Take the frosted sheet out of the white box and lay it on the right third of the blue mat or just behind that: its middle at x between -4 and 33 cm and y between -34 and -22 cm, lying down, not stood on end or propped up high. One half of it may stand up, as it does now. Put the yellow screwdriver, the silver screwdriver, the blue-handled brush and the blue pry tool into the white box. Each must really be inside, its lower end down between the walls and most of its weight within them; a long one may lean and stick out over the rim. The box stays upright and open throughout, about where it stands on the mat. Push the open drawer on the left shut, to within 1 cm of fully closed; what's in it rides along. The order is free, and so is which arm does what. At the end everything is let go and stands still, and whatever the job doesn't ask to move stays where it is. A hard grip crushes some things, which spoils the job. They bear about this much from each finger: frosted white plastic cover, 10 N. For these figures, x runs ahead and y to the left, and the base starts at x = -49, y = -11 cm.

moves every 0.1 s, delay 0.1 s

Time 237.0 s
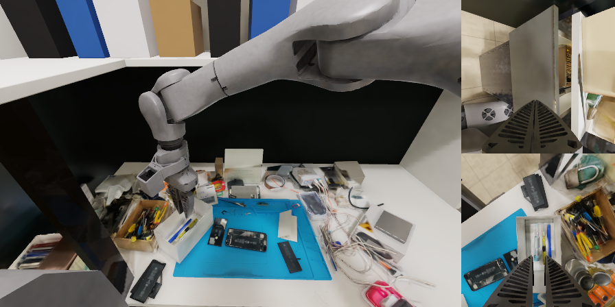C533 R466615346499600499421500561022e545509322 L396659280505571570505430571000e433545170 E500533

R528473521499518504505
R527474521500518505505
R527475520500517504506
R526475518499516504500
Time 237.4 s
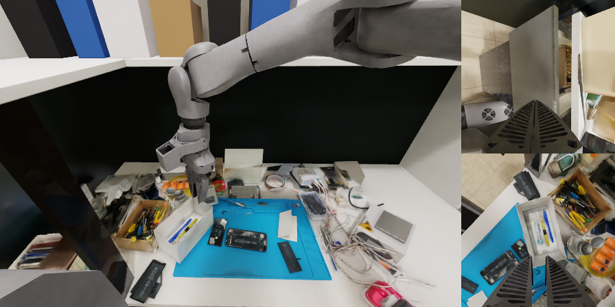C533 R475608352494600499436497576026e555503324 L396659280505571570505430571000e433545170 E500533

R515483511500510503500e516485497
R505492505500504501500e505490497
R501497501
hold
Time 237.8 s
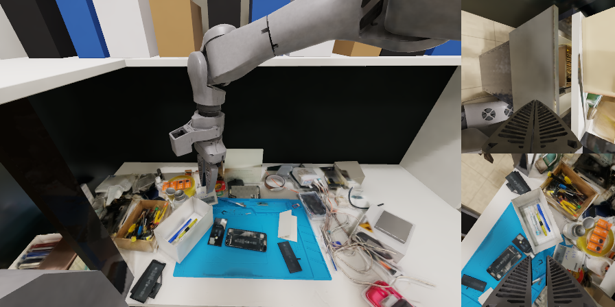C533 R480602356491600500445496584027e561499323 L396659280505571570505430571000e433545170 E500533

hold
hold
R499501499500500501500e501500500
R497505501499504504500e505502501
R495510505498509507500e510506501
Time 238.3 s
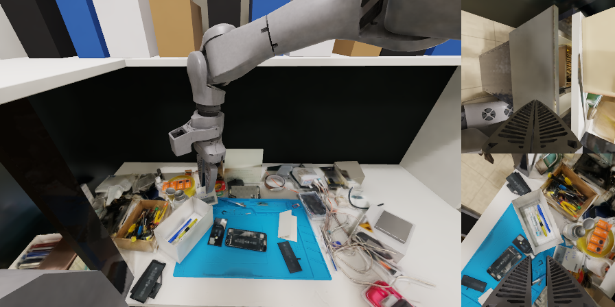C533 R479602356490600499446495584027e562499323 L396659280505571570505430571000e433545170 E500533

R495515510497514509500e514509502
R497520513496519511500e518512502
R502522519497523511500e522514502
R509525523497526510500e525516501
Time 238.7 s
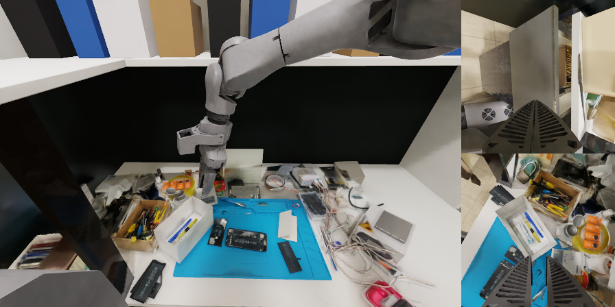C533 R476608360476597499466492594027e568502324 L396659280505571570505430571000e433545170 E500533

R517528524496528509500e526517500
R527531525496529507500e527518499
R536533524497530504500e527518498
R543535520496529501500e525517497
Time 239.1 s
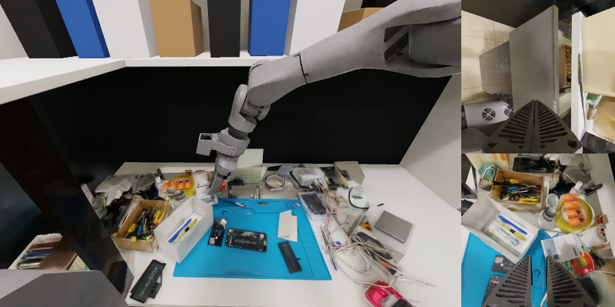C533 R482618370465593507505495600027e577508323 L396659280505571570505430571000e433545170 E500533

R547535513496527499500e523516496
R547533509496524498500e521514495
R543529503496519497500e518512495
R534522500497514497500e513509496
